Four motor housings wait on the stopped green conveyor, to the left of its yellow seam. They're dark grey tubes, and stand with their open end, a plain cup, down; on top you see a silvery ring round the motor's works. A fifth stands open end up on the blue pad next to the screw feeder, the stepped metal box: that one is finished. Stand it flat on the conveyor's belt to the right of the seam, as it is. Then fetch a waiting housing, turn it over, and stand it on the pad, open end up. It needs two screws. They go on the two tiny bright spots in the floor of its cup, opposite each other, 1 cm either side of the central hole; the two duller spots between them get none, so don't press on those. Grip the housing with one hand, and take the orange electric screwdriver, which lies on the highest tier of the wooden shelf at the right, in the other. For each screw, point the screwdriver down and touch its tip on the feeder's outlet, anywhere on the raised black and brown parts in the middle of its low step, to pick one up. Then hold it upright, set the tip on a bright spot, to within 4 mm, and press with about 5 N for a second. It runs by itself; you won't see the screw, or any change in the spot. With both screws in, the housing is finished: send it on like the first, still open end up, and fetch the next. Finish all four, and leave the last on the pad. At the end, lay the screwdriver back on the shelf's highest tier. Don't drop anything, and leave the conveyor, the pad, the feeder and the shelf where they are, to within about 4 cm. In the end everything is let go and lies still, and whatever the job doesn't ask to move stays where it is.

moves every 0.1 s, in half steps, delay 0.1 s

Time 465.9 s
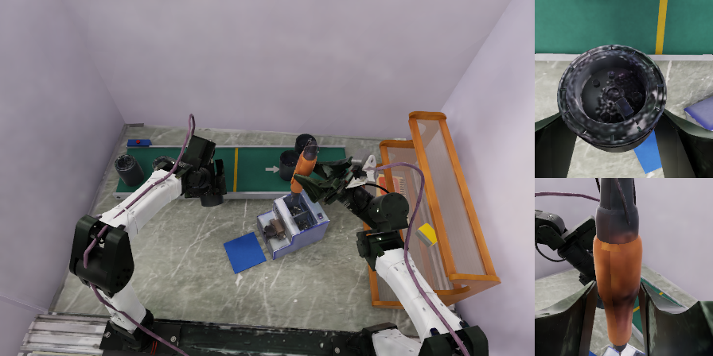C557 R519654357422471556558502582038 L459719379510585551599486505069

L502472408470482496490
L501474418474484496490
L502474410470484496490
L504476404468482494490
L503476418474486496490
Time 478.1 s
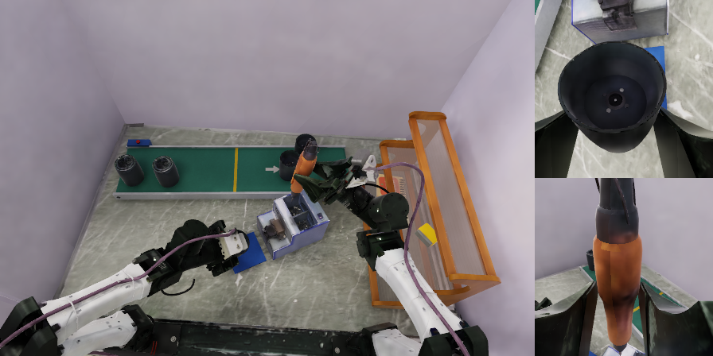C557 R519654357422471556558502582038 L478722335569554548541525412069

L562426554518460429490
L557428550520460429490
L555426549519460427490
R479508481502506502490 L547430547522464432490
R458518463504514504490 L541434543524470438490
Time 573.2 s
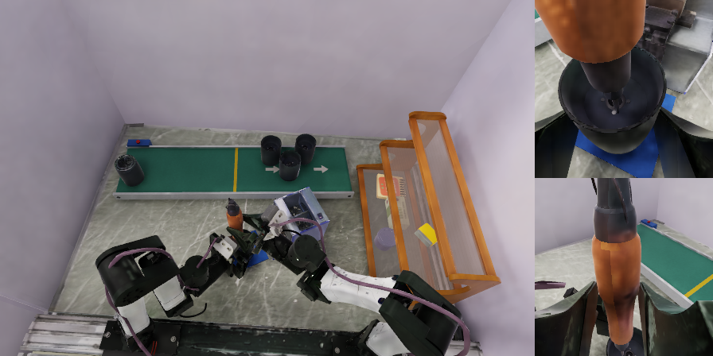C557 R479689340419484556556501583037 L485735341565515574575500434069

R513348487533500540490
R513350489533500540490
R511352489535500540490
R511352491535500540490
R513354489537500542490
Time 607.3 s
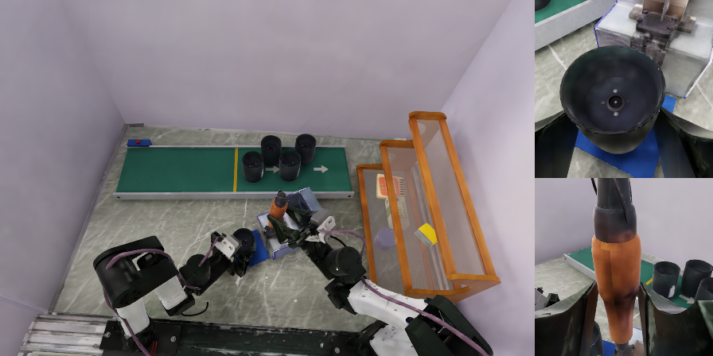C557 R506683345435469569573499569037 L486734342565515575575500434069

R500536494490498493490
R498536498489498491490
R498536498489498491490
R500506500496500496490
R502476500502500502490
R508448494508500507490
R513422487515500511490
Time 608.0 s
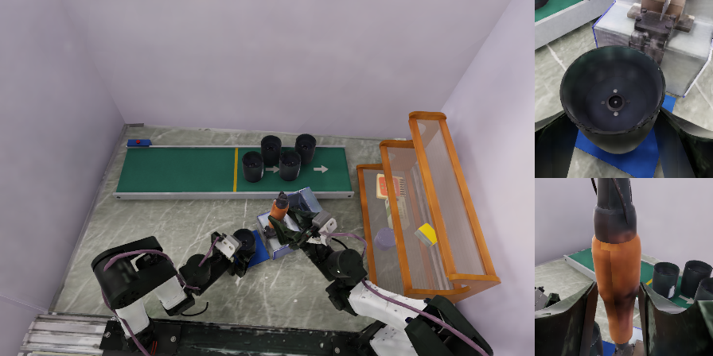C557 R506683344435468569573499569037 L486734342565515574575500434069

R483414479515492513490
R452414473515484513490
R421434479511478509490
R401454482504474504490
R415470491502480502490
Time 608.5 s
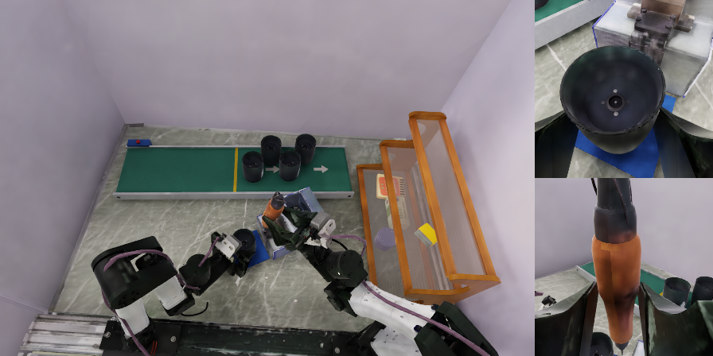C557 R500676340431463563568499574037 L486734342565515574575500434069

R438492502498488498490
R458502507498494498490
R471504510498496498490
R473506510498496498490
R474496508500496500490
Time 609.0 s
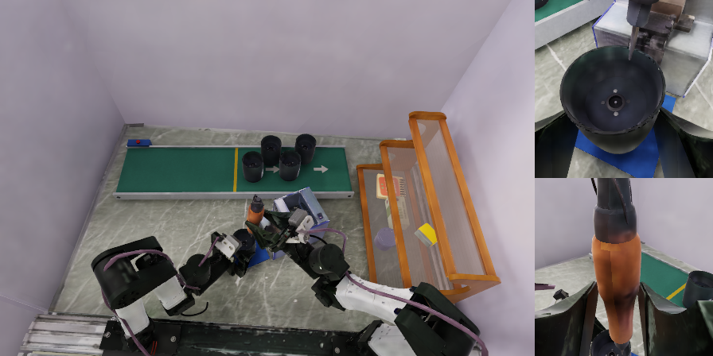C557 R491683341426471560563500578037 L486734342565515574575500434069

R476488508502496502490
R478482505502496502490
R480472503504496504490
R480468503504496506490
R480470503504496506490
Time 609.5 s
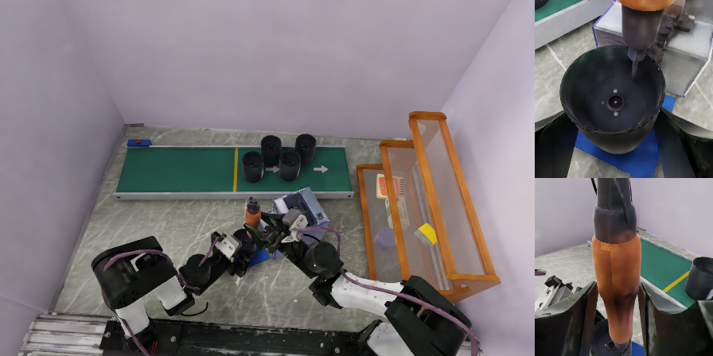C557 R490689342424477561563500578037 L486734342565515574575500434069

R478474505504496504490
R478478505504496504490
R478480503
R480478503
R482478501
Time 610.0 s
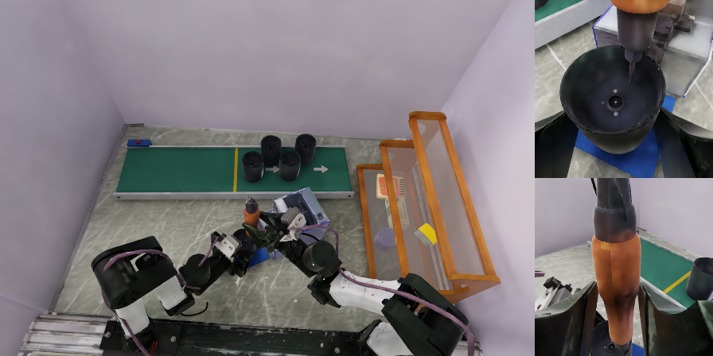C557 R489689343424477561563500578037 L486734342565515574575500434069

R482478501
R482480501
R482480501
R486480501
R492480499
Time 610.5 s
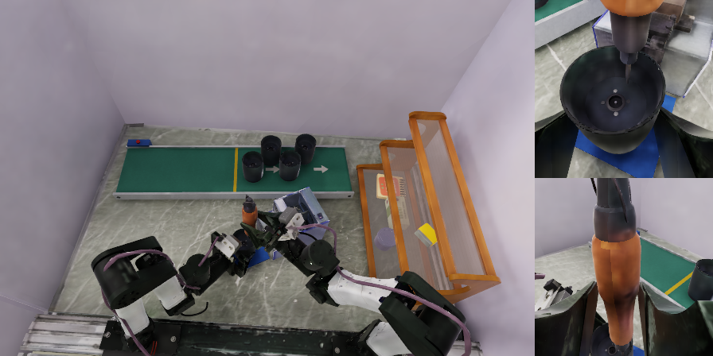C557 R488689343424477561562500578037 L486734342565515574575500434069

R498480498
R500484498
R500488498
R500490498
R502490498
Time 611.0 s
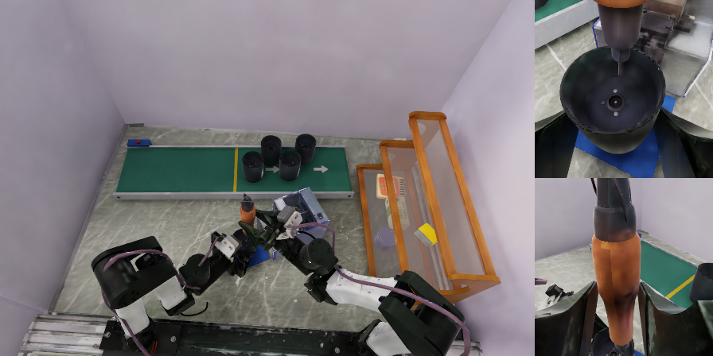C557 R487688343424476560562500579037 L486734342565515574575500434069

R502492498
R502494498
R502494498
R502494498
R502494500
R502494500
R502496500
hold
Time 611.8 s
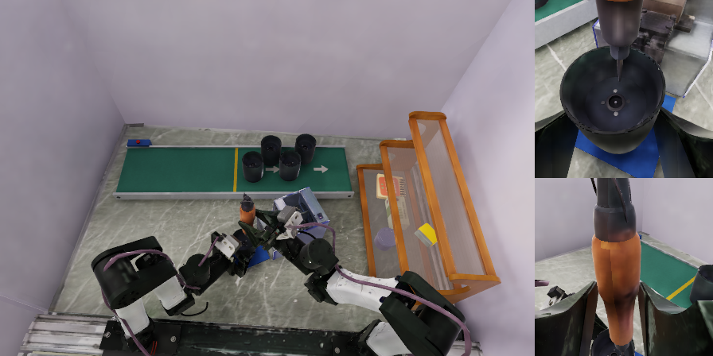C557 R487687343424475560561500579037 L486734342565515574575500434069

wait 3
R496504500498500498490
R492508501
R486512501496498498490
R486510503
R490512505
R492516506
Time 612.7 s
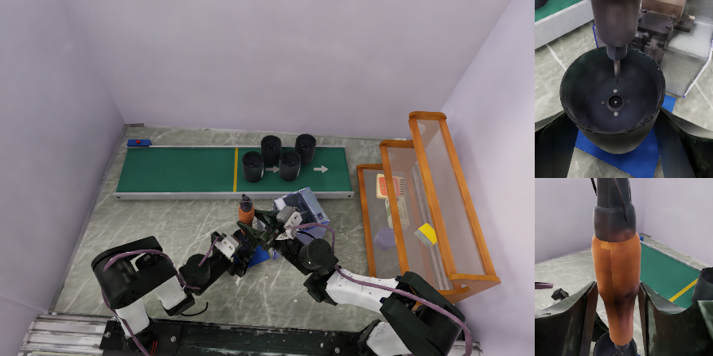C557 R486686342423474559561500579037 L486734342565515574575500434069

R494520504496500496490
R494522504496500496490
R494522504496500496490
R494520504496500496490
R494516504
R496506502
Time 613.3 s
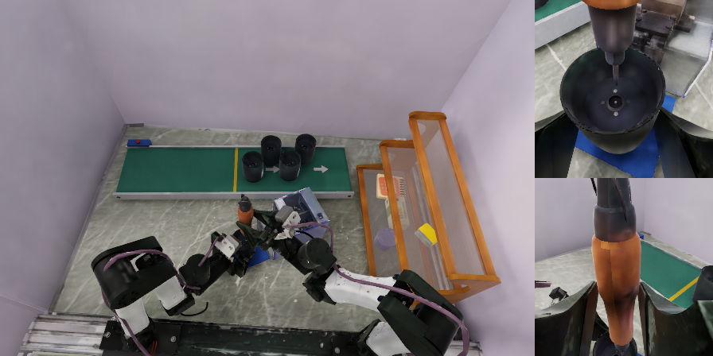C557 R485688343423476559561500579037 L486734342565515574575500434069

hold
hold
hold
hold
hold
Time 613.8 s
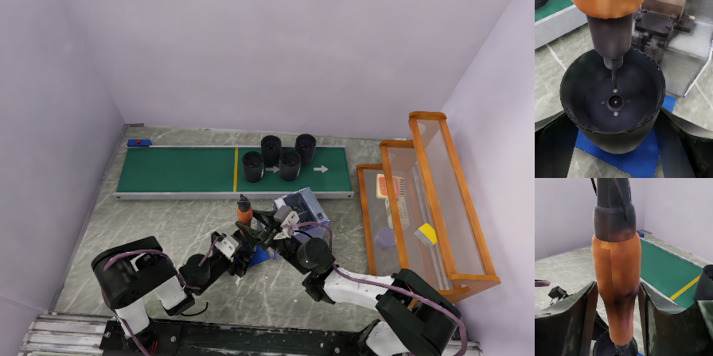C557 R485688343423476559561500580037 L486734342565515574575500434069

hold
R500506502498500498490
R498512502
R498516504496500496490
R496518504
R496518504
R496518506496502496490
R498524502494502494490
R502530500492500493490
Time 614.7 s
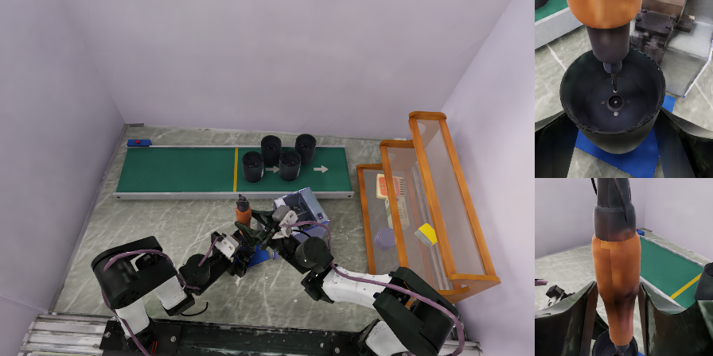C557 R484689344423477559561500580037 L486734342565515574575500434069

R502532498491500491490
R502532498491500491490
R504532498491500491490
R502532498491500491490
R502532498491500491490
R502532498491500491490
R502532498492500493490
R502532498492500493490
R502530498492500493490
R502530498492500493490
R502530498492500493490
R502530498494500492490
R502530498494500492490
R502528498494500492490
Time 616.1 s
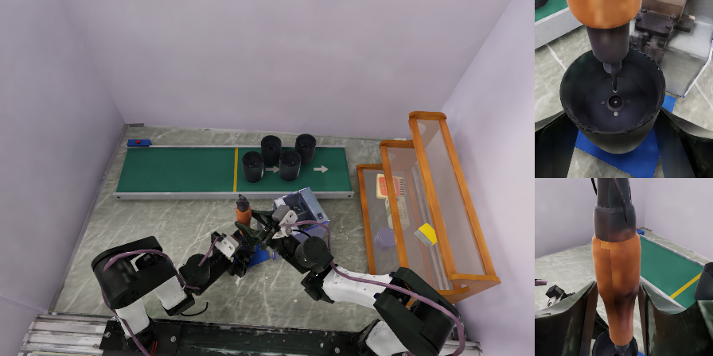C557 R484689344423478559561500579037 L486734342565515574575500434069

R502528498494500492490
R502528498494500492490
R502528498494500494490
R500528498494500494490
R500526498494500494490
R498526500494500494490
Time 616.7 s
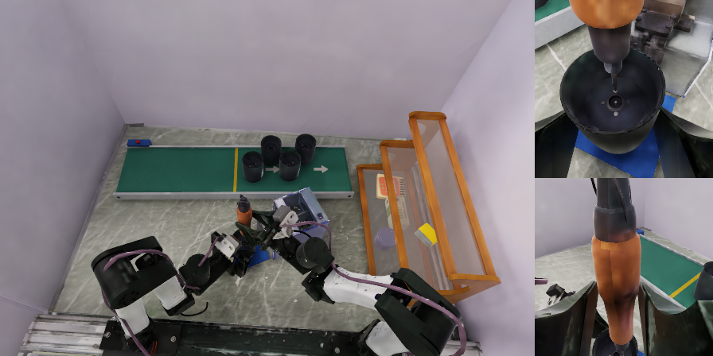C557 R485689343423478559561500579037 L486734342565516574575500434069

R498524500494500494490
R498522500494500494490
R498522500494500494490
R498522500496498494490
R498522500496498494490
R498522500496498494490
R498520502496500494490
R498520502496500494490
R498520502496500494490
R498520502496500494490
R498520502496500494490
R498520502496500494490
R498520502496500494490
R498520502496500494490
R498482502502500504490
R498446504511500511490
R496446504511500511490
R498448504511500511490
R498448504511500511490
R498448504511500511490
R496448504511500511490
R498448504511500511490
R498448504511500511490
R500452502511500511490
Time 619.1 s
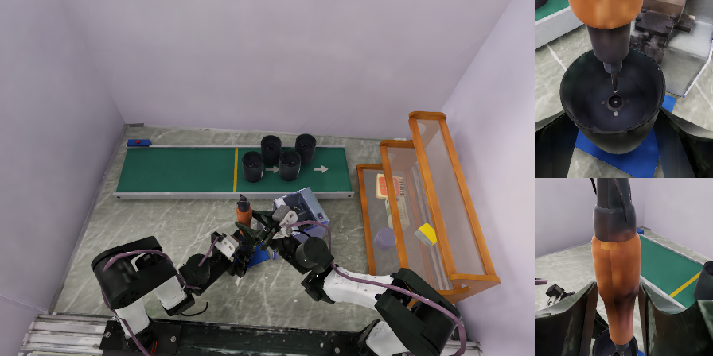C557 R484689344423478560561500579037 L486735342565516574575500434069

R500452500511500511490
R502454500511500511490
R502454500511500511490
R502454498511500511490
R504456498511500511490
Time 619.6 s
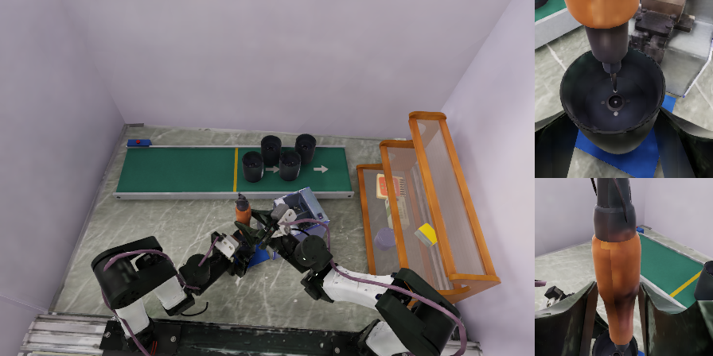C557 R484689344423479560561501579037 L486735342565516574575500434069

R504456498511500511490
R504456498511500511490
R504458498511500511490
R504458498511500511490
R504458498511500511490
R513426489517500517490
R523394481521500523490
R534370470528502528490
R542366463528502530490
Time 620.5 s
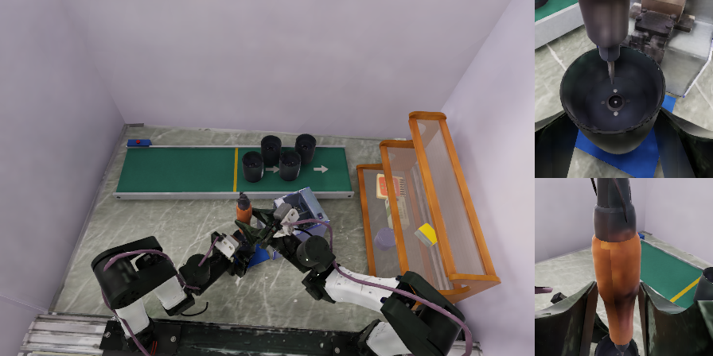C557 R485683343423474559561500580037 L486735342565516574575500434069

R561408476523508523490
R575450489517514517490
R590488502511520509490
R599518512504524504490
R589540520500526500490
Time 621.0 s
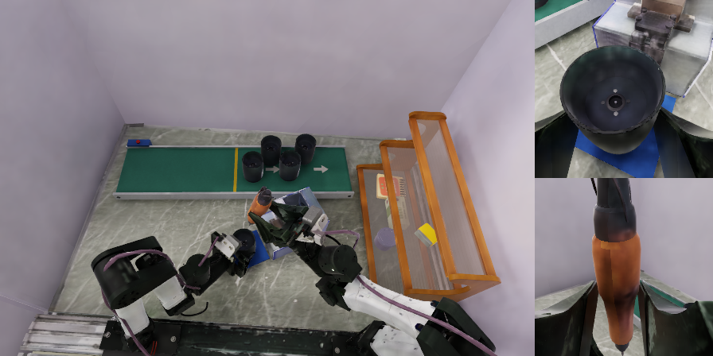C557 R496666338431456557564498577037 L486735342565516574575500434069

R576548521496524498490
R540568526490516493490
R514586529483510487490
R496588530483506485490
R488598533479506483490
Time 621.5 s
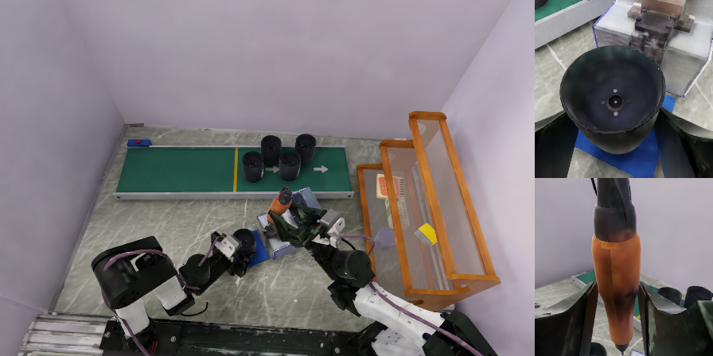C557 R506671342435459564571499571037 L486735342565516574575500434069

R494594526481506483490
R503582514485506487490
R508570505489504489490
R510566501489504491490
R510554501492504493490
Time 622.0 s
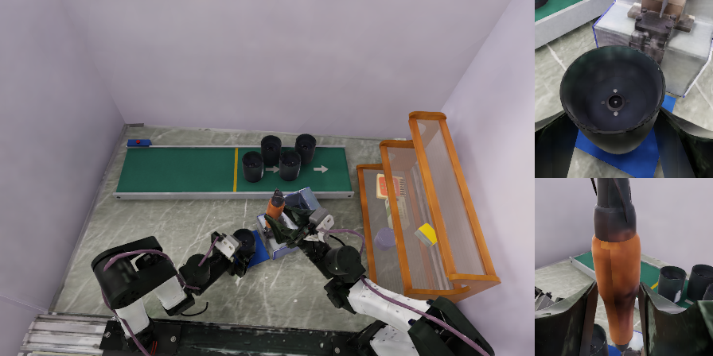C557 R504681344433469567571500571037 L486735342565516574575500434069

R510542503494506494490
R510536503496506494490
R510538503496506494490
R514508503502506500490
R516478501508506505490
R520448495515506509490
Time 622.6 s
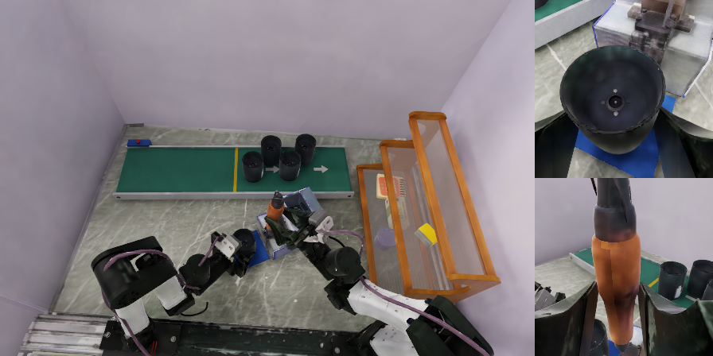C557 R504683344433469567571500571037 L486735342565516574575500434069

R527422488521506515490
R505418478521498515490
R480430471517492513490
R446456471510484507490
R422472473504480504490
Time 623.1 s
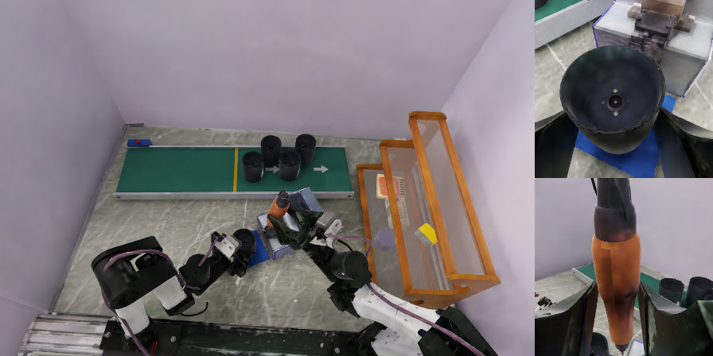C557 R504674340434461564569499572037 L486735342565516574575500434069

R410484478502478500490
R409494482500480498490
R428516495498488494490
R448530505495494492490
R469536514495500492490
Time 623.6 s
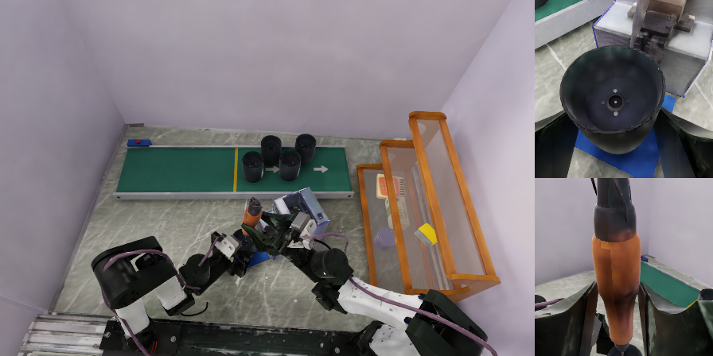C557 R490674335425463554558500581037 L486735342565516574575500434069

R479530517495502492490
R483520513
R485514513500502496490
R485512511
R487502509
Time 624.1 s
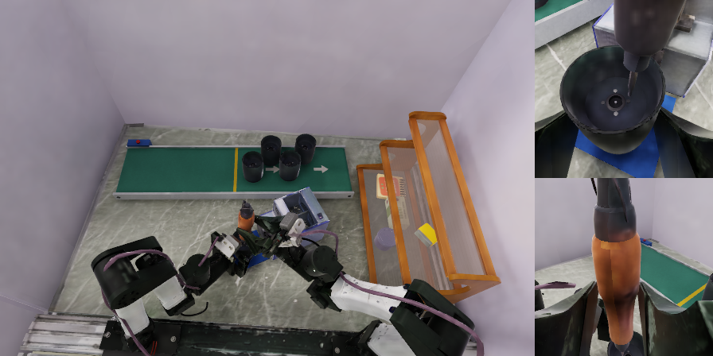C557 R486684337421472555557501582037 L486735342565516574575500434069

R487500509502502500490
R487496509
R487498509502500500490
R487500509
R486496507
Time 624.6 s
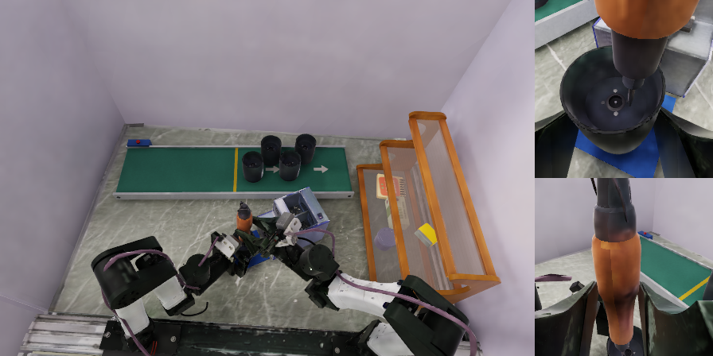C557 R485687338421475556557501582037 L486735342565516574575500434069

R488492507
R490488507
R492482505506502504490
R492480505506502504490
R494482504506502504490
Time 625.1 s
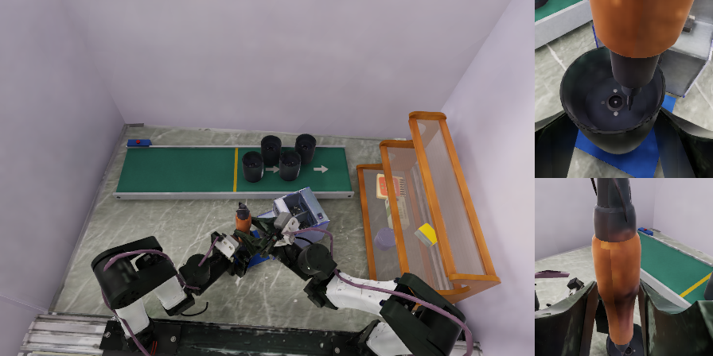C557 R484688338420476556557501582037 L486735342565516574575500434069

R496486502
R500494502
hold
hold
hold
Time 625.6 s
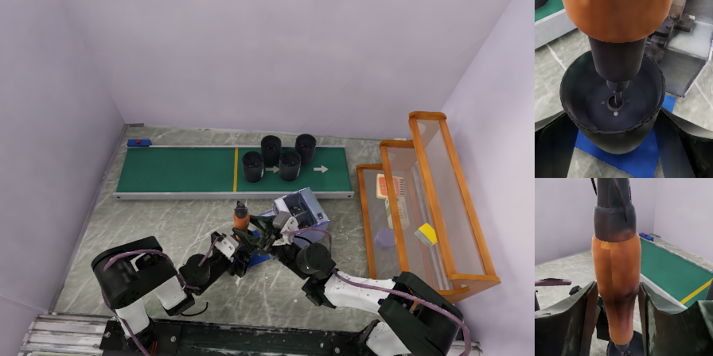C557 R483687338421474555557500582037 L486734342565516574575500434069

hold
hold
hold
hold
R498506500
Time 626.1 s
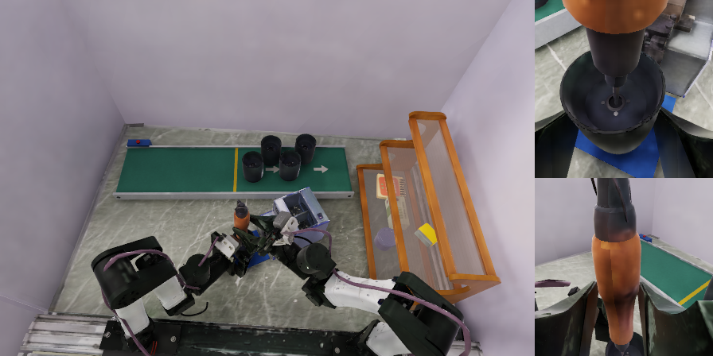C557 R483686339421473555558500582037 L486734342565516574575500434069

R496510500498498498490
R492514501496498496490
R492518499496498496490
R492514499
R494510498
R496506500
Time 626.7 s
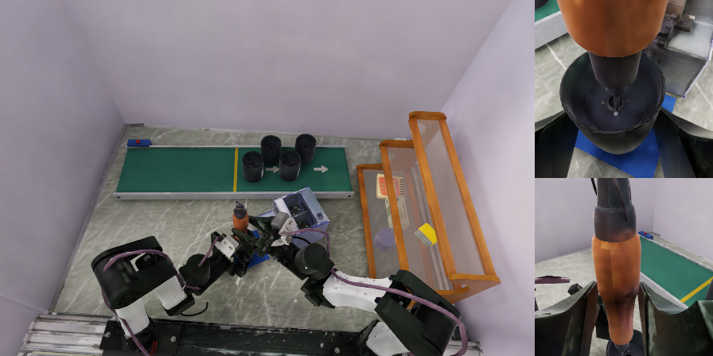C557 R482688339421475555557500582037 L486734342565516574575500434069

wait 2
R498504502
R496508504498500498490
R494512504
R494514504496500496490
R494516504
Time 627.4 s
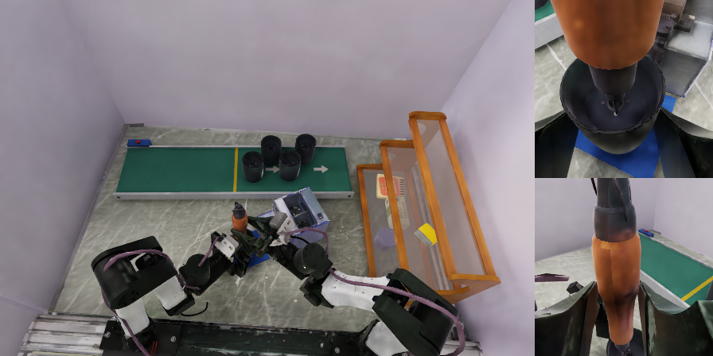C557 R482689339420476555557500582037 L486734342565516574575500434069

R494520504496500494490
R496526502494500492490
R500532500491500491490
R502534498491500491490
R502534498491500491490
R502534498491500491490
R502534498491500491490
R502534498491500491490
R502532498491498491490
R502532498491498491490
R502532498491498491490
R502532498491500491490
R502532498491500491490
R502532498491500491490
R502530498491500491490
R502530498491500491490
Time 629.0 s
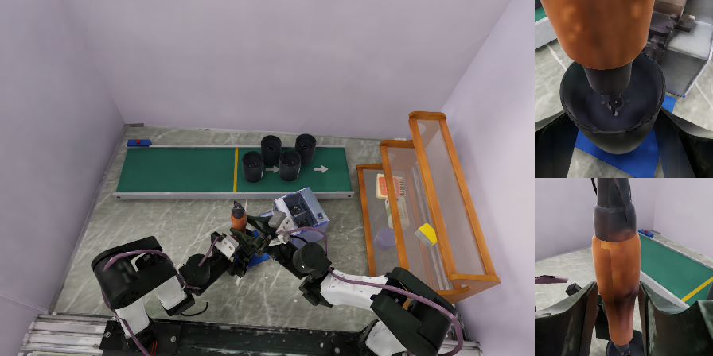C557 R481689339420476556557500582037 L486735342565516574575500434069

R500530498493500490490
R500530500494498492490
R500528500494498492490
R500528500494498492490
R500528500494500492490
R500528500494500492490
R500528500494500494490
R500524502494500494490
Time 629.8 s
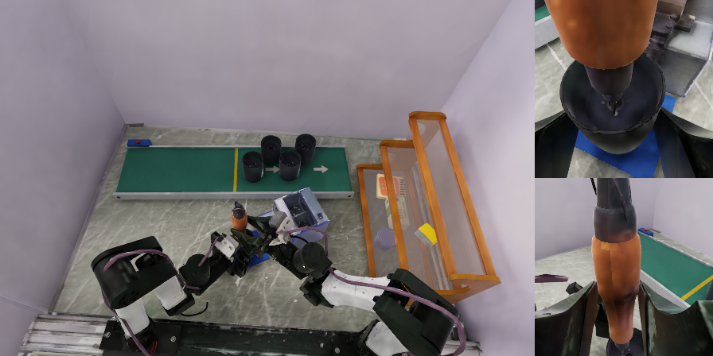C557 R482689339420477556557500582037 L486735342565516574575500434069

R500524502494500494490
R498524502494500494490
R498522500494500494490
R498522500494500494490
R498522502494500494490
R498522502496500494490
R498522502496500494490
R498522500496500494490
R498520500496500494490
R498520502496500494490
R498520502496500494490
R498520502496500494490
R498520500496500494490
R492492506500500502490
R487460511506500508490
R487452513509500511490
R487426511513500515490
R491398509519500523490
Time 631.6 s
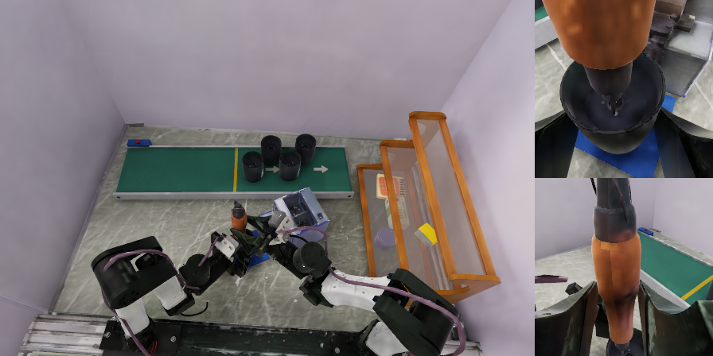C557 R481689339420477556557500582037 L486735342565516574575500434069

R502372498524500529490
R515346489528500534490
R517348487530500536490
R517350487530500536490
R513350489532500538490
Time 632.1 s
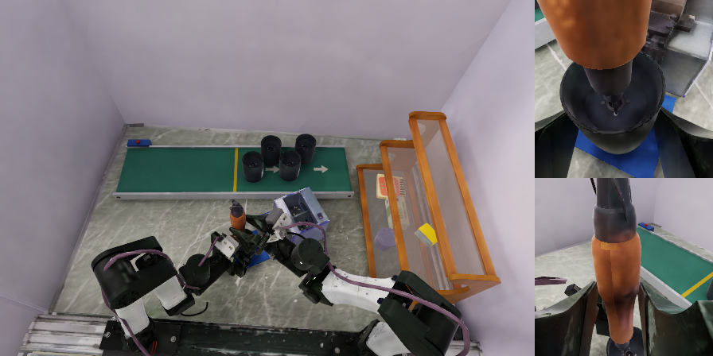C557 R481689340420481557557501582037 L486735342565516574575500434069

R513348489533500540490
R513348489533500540490
R513348489533500540490
R511350489533500540490
R511352491535500540490
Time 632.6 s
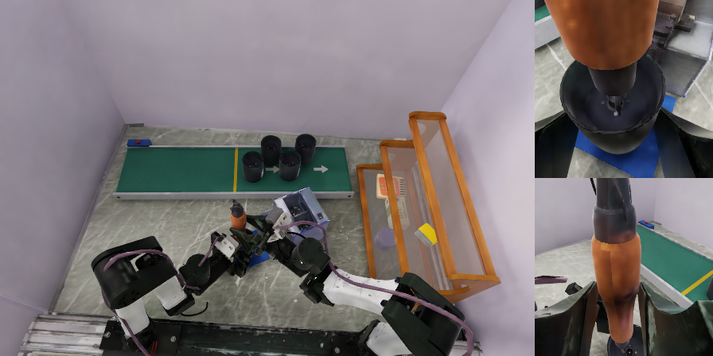C557 R481689340420482557557501582037 L486735342565516574575500434069

R511354491537500542490
R515352489537500542490
R531342476541500545490
R532360474537500542490
R542356465539500544490
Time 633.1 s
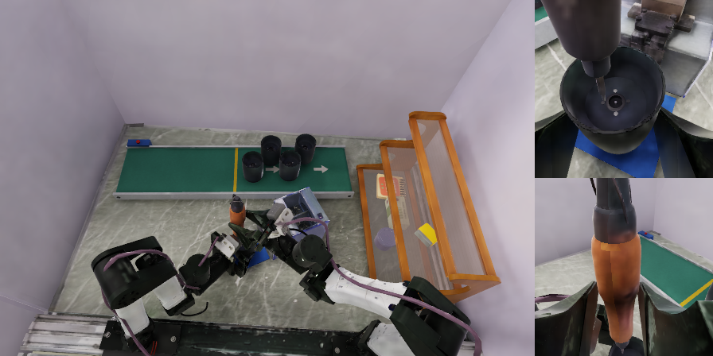C557 R481681340420477556557501582037 L486735342565516574575500434069

R540372467537500540490
R557376476532502536490 L500500500500500500521
R575376485528502530490 L500500500500500500521
R588378492524502527490 L500500500500500500519
R594390500511512515490 L500506498
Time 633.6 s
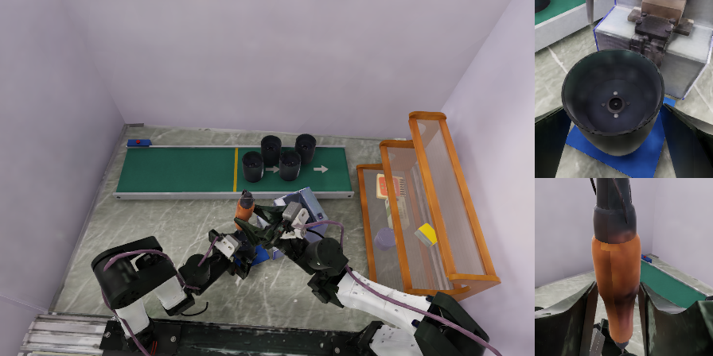C557 R487667337423465554557500582037 L486734342565514574575500434088

R586408503498520504490 L500508498
R576426505486526495490 L498508498
R577436513479532489490 L500508498
R582452527475540486490 L500508498
R587470539471544482490 L500508498
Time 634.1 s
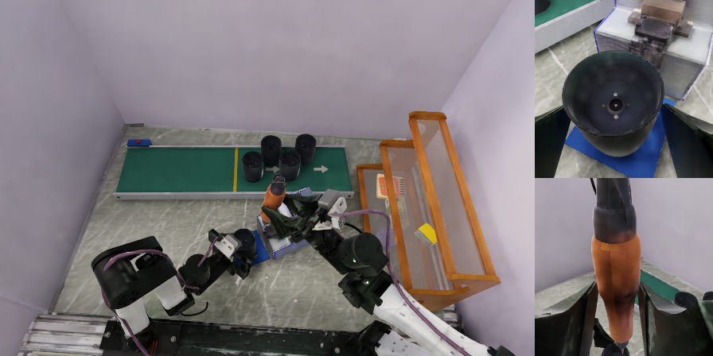C557 R503651335428471563565503576037 L486733342565514574575500434089

R589486544471546480490 L493506490
R591492544471546480490 L485502481498502502500
R593496542473544480490 L472496464500504502500
R593492538475544482490 L459490449500506500500
R592488536477542483490 L457480447492504506500
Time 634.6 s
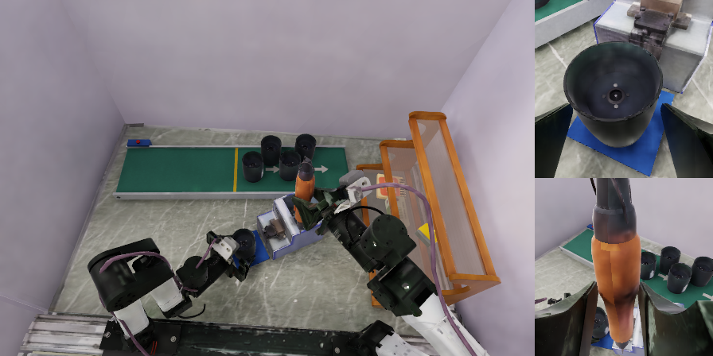C557 R520650339443500582582506557037 L484734339566515574574500433089

R589486538479542483490 L459472453485500513500
R585488543479542483490 L459470457477498519500
R581492549477540481490 L451498451468496532500
R581496549477540481490 L458552463462496540500
R581496551477540481490 L466580472465496542500
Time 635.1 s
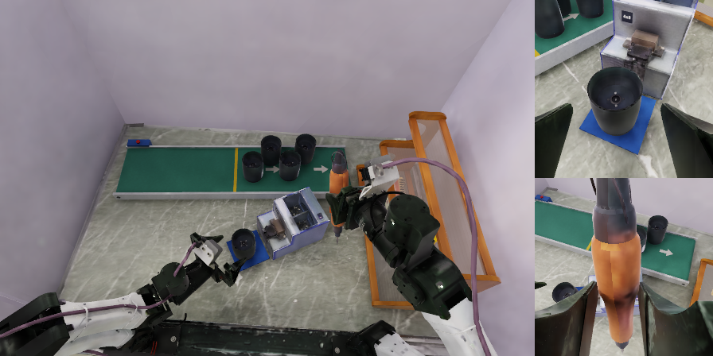C557 R538650341465524591594503535037 L478716332568510573573497432089

R583494551479540481490 L473582480470496536500
R583494551479538479490 L483560487479498523500
R586494553479538477490 L494526494489498511500
R586496555478538475490 L500506500494498502500
R588498555478538473490
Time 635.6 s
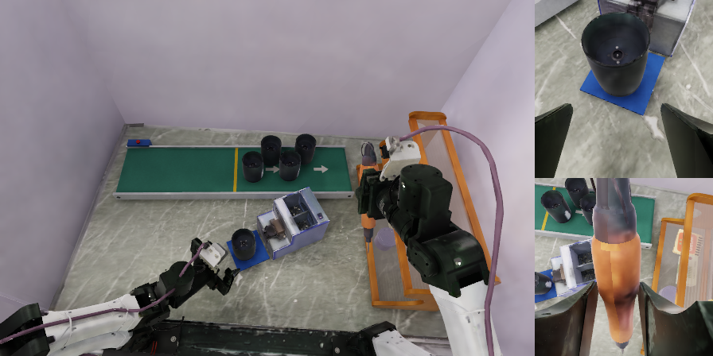C557 R555650343490547588599496513037 L474728329563532571574502433089

R590502556476538471490 L504494504
R594504556476538471490 L502496502
R596504556476538469490
R573506551484528475490
R567506548484524475490
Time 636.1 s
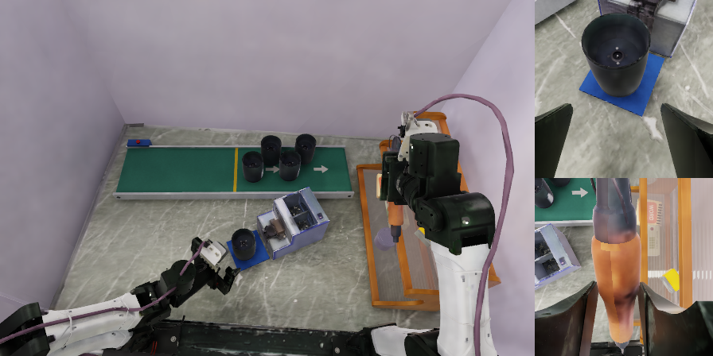C557 R570650346515563577599485494037 L475727329563532571575500433089

R563506546486522477490
R565500548488522477490
R557502552491520479490
R551508549491518481490
R547508547493516480490
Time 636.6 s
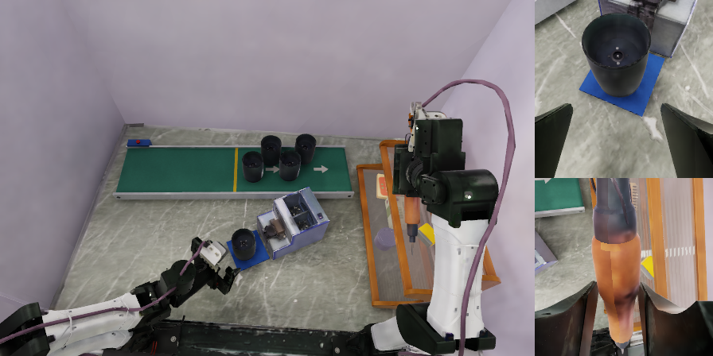C557 R578650347527569567596476486037 L475727329563532571575500434089

R545506547495514480490
R545504547495514480490
R545504549497514482490
R545506551497514482490
R545508549495514482490
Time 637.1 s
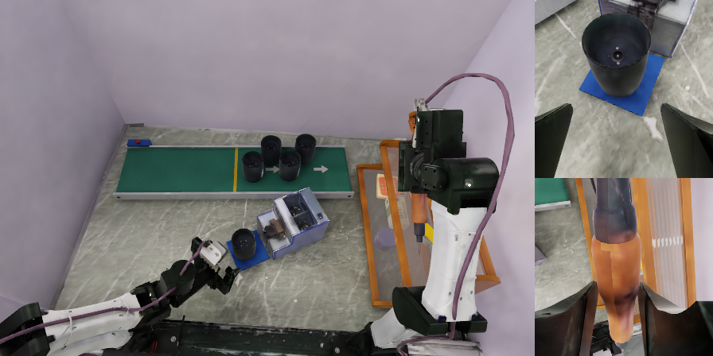C557 R582650347533572562594472483037 L475727329563532571575500434089

R537506548497512482490
R533508542495508484490
R528518530491508485490
R526516526491506487490
R526518524491506487490
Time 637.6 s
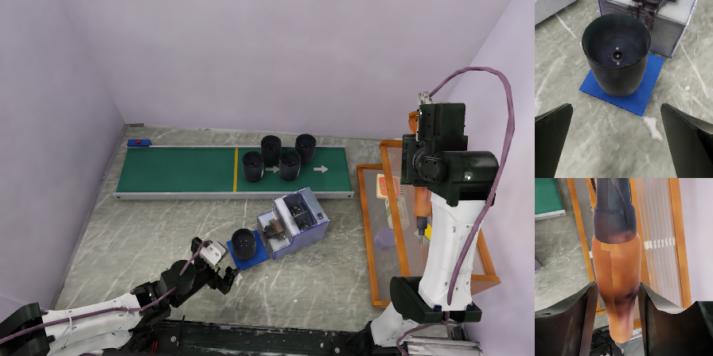C557 R584648350536570562593471479037 L475727329563532571575500434089

R526518524491506487490
R523518523491506489490
R517516521493504490490
R509510517498502494490
R503502512
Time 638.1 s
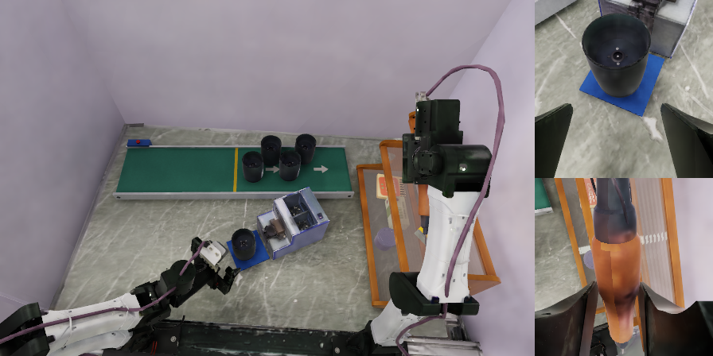C557 R587651352541571557591465479037 L475727329563532571575500434089

R501492510506500500490
R499488510508500499490
R499488510508500501490
R499488510508500501490
R497488510508500501490
R497490508508500501490
